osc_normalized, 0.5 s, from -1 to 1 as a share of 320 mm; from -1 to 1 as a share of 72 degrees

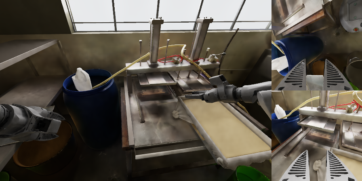R 608 -332 273, 71 41 -58, 50 -87 1, 58. L 340 357 310, 51 7 -86, -86 13 -50, 59. Base. Camera 53 25 712, 81 0 -59, 0 -100 0

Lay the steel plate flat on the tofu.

[0.000, 0.000, 0.000, 0.000, 0.000, 0.000, -0.01, 0.000, 0.000, 0.000, 0.000, 0.000, 0.000, 0.00, -0.029, 0.056, 0.040]
